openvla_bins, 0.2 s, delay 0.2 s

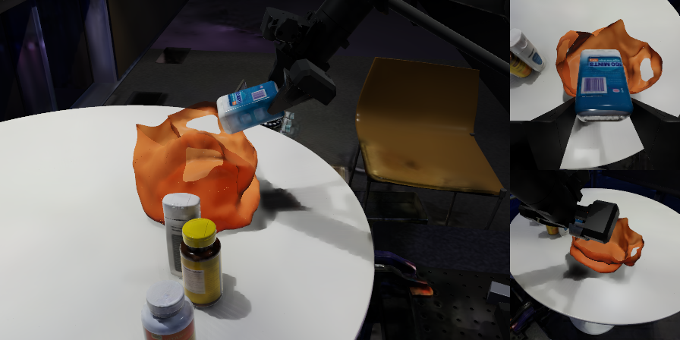R 26 -107 761, -60 69 40, -11 -57 81, 53. Camera 474, 0 -86 -51

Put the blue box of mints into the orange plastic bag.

120 130 133 128 128 126 38
